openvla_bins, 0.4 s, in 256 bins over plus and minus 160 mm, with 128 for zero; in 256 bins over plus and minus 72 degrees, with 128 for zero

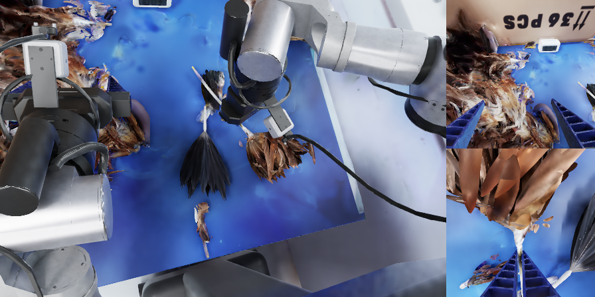R 36 -58 747, -5 43 90, -77 56 -31, 8. L -234 -109 527, -21 -65 73, 97 -5 23, 103. Camera 711, 22 -23 -95

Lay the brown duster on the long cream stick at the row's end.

130 126 119 128 128 128 0 128 128 128 128 128 128 255
